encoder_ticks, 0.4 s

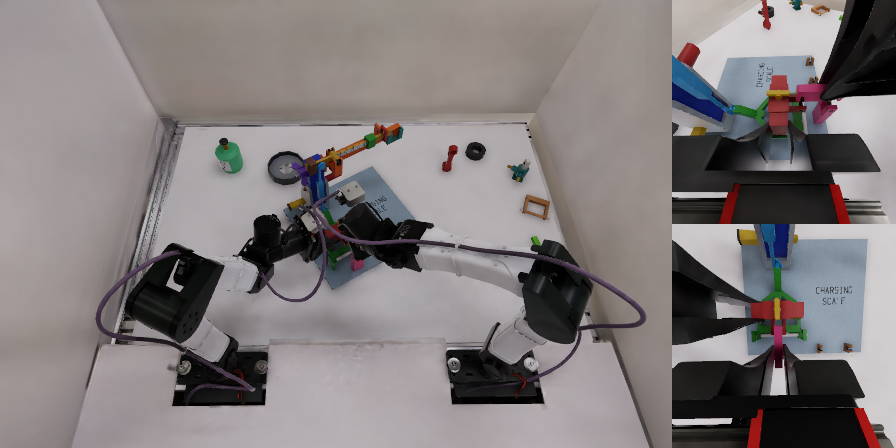R joints 56 91 63 -21 19 19, 263 2 119, 61 34 -71, 49 -87 1, 12. L joints -26 89 24 48 33 11, 296 64 81, 48 -84 -26, -87 -49 -1, 24. Camera -169 41 950, 50 1 -87, -1 -100 -1
2680,3082,2767,1810,2263,2263,12,1753,3063,2317,2589,2424,2170,24

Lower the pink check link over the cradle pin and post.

2681,3086,2763,1816,2260,2261,0,1753,3058,2320,2578,2422,2168,0
